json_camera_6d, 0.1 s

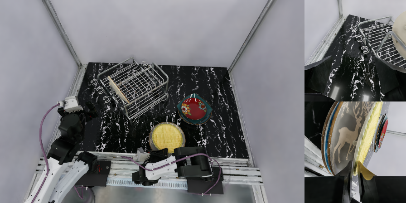R 69 272 920, 18 -48 86, 19 -84 -51, 6. L -333 25 801, -21 -75 63, 97 -23 5, 87. Camera 994, 1 -51 -86
{"right": {"position": [0.069, 0.272, 0.920], "rotation": [-0.964, -0.257, 0.061, 0.192, -0.841, -0.505], "gripper": 0.006}, "left": {"position": [-0.333, 0.025, 0.801], "rotation": [-0.107, -0.625, -0.773, 0.972, -0.229, 0.050], "gripper": 0.087}}

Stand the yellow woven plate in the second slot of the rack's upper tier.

{"right": {"position": [0.075, 0.251, 0.899], "rotation": [-0.983, -0.162, 0.088, 0.082, -0.809, -0.581], "gripper": 0.000}, "left": {"position": [-0.333, 0.025, 0.801], "rotation": [-0.108, -0.624, -0.774, 0.972, -0.229, 0.050], "gripper": 0.087}}
